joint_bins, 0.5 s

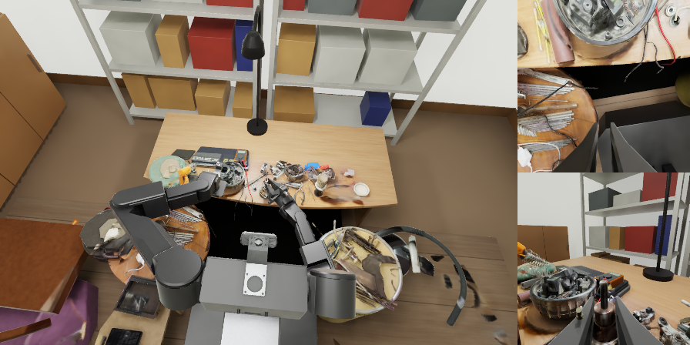R joints -22 7 23 -67 -12 24 -17, 542 -8 122, 72 66 19, 68 -74 0, 19. L joints 66 -45 -84 108 78 53 -67, 446 209 152, 23 -4 -97, -17 -99 0, 12. Camera -190 -6 1283, 56 3 -83, 9 -100 2

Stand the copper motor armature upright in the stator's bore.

123 123 130 137 131 126 125 0 128 128 128 128 128 128 128 28
